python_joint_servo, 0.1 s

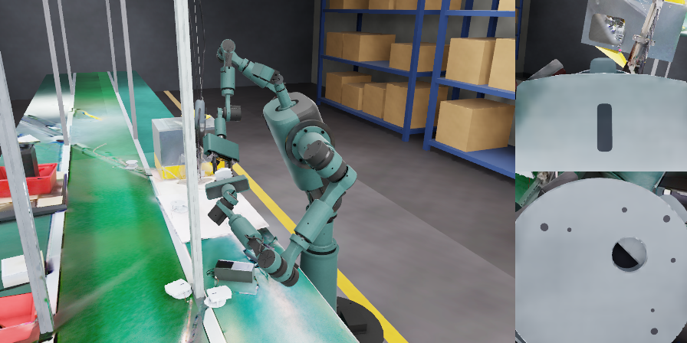R joints 59 80 114 123 92 24 -31, 437 -53 259, 3 76 -65, -81 -37 -46, 65. L joints 24 70 -22 -102 84 -28 37, 433 -26 236, -1 -99 -16, 98 2 -19, 60. Base. Head 6 63. Camera 557 1583 860, -14 -93 -34, -99 15 0
right.servo_j([1.026, 1.402, 1.989, 2.144, 1.607, 0.420, -0.534])
right.gripper.move(0.065)
left.servo_j([0.421, 1.225, -0.388, -1.781, 1.466, -0.490, 0.651])
left.gripper.move(0.060)
base.move(0.000, 0.000, 0.000)
head.move(0.097, 1.097)

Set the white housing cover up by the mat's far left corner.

right.servo_j([1.026, 1.401, 1.990, 2.144, 1.607, 0.419, -0.534])
right.gripper.move(0.025)
left.gripper.move(0.026)
